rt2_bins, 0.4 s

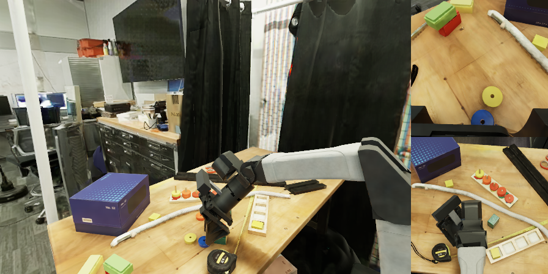R 421 112 31, 45 57 -69, 78 -63 -1, 46. Camera 66 440 447, 71 -66 -25, -69 -73 -4

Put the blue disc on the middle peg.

0 128 128 126 128 129 128 96
